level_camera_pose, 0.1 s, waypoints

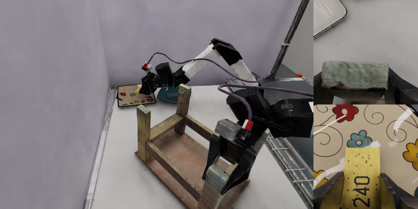R -85 578 886, -85 32 42, 43 -4 90, 37. L 137 415 233, -69 32 -65, -68 2 73, 48. Camera 644, 0 61 79, 100 0 0
R479645471415532542543496590037 L534604308431532435432502573048

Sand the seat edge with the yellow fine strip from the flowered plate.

R493630458403524511511500599000 L534604308431532434432502573005
